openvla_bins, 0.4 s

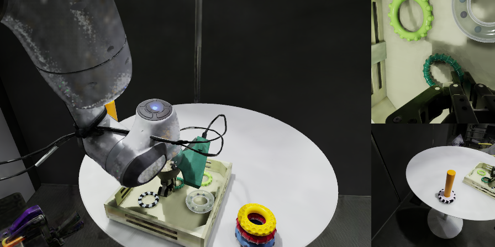R -41 191 735, 6 64 76, -25 75 -61, 13. Camera 548, 0 -88 -48

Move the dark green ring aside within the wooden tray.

128 128 129 128 128 128 77
